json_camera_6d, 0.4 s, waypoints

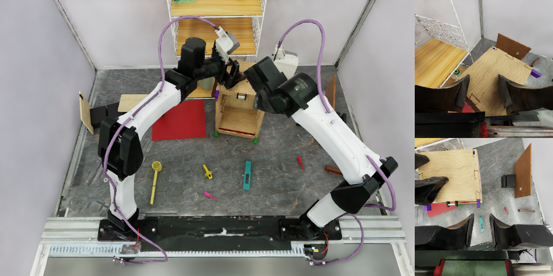R 186 -107 809, 20 -29 93, 96 22 -14, 39. L 98 -228 897, 86 -32 40, 48 77 -42, 69. Camera 955, -3 -50 -87
{"right": {"position": [0.186, -0.107, 0.809], "rotation": [0.167, -0.930, -0.328, 0.965, 0.223, -0.140], "gripper": 0.039}, "left": {"position": [0.098, -0.228, 0.897], "rotation": [0.174, -0.554, -0.814, 0.478, 0.771, -0.422], "gripper": 0.069}}

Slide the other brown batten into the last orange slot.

{"right": {"position": [0.244, -0.102, 0.817], "rotation": [0.349, -0.859, -0.374, 0.862, 0.451, -0.232], "gripper": 0.040}, "left": {"position": [0.099, -0.218, 0.909], "rotation": [0.197, -0.581, -0.790, 0.461, 0.766, -0.448], "gripper": 0.070}}
